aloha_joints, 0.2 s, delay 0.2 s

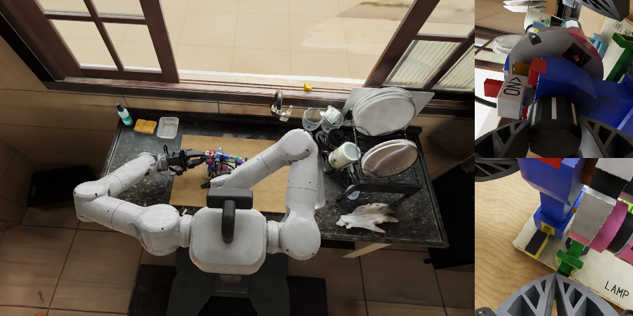R joints 13 -84 -29 -124 147 -19 -67, 305 86 74, 53 21 -82, 37 -93 0, 0. L joints 27 -19 11 -89 37 -48 39, 397 152 115, 26 -96 -9, -22 3 -97, 40. Camera -178 -25 1209, 47 2 -88, 6 -100 1
[0.477, -0.326, 0.194, -1.550, 0.648, -0.837, 0.676, 0.44, 0.233, -1.465, -0.511, -2.166, 2.558, -0.333, -1.167, 0.00]

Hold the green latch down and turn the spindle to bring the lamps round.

[0.486, -0.332, 0.190, -1.543, 0.699, -0.808, 0.728, 0.00, 0.233, -1.465, -0.510, -2.167, 2.558, -0.333, -1.168, 0.00]
